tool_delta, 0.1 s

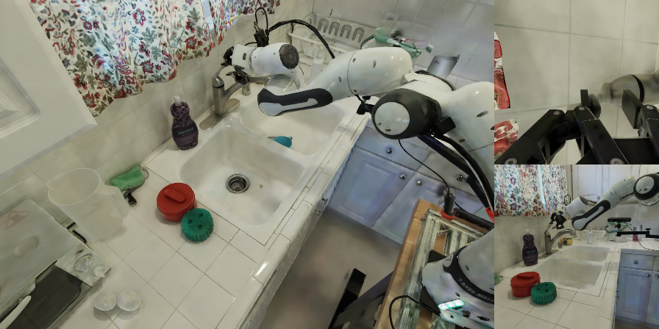R -78 519 937, -58 48 66, 43 87 -25, 39. Camera 766, 0 76 65, 100 0 0

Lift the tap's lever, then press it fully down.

R505533503495501501499
